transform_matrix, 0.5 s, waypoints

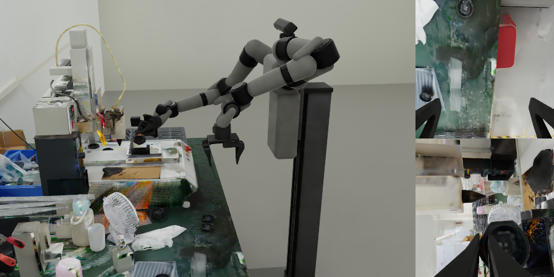R 590 -67 276, 59 80 -14, -6 -14 -99, 8. L 280 357 313, -4 2 -100, -100 -4 4, 89. Camera 472 1804 931, -9 -94 -34, -100 9 0
right matrix: 0.807 -0.057 0.588 0.590 -0.590 -0.136 0.796 -0.067 0.035 -0.989 -0.144 0.276; gripper: 0.008
left matrix: 0.036 -0.999 -0.039 0.280 -0.999 -0.036 0.015 0.357 -0.017 0.039 -0.999 0.313; gripper: 0.089

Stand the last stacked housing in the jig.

right matrix: 0.801 -0.062 0.595 0.590 -0.597 -0.142 0.789 -0.068 0.035 -0.988 -0.151 0.271; gripper: 0.000
left matrix: 0.037 -0.999 -0.040 0.280 -0.999 -0.037 0.016 0.357 -0.017 0.039 -0.999 0.313
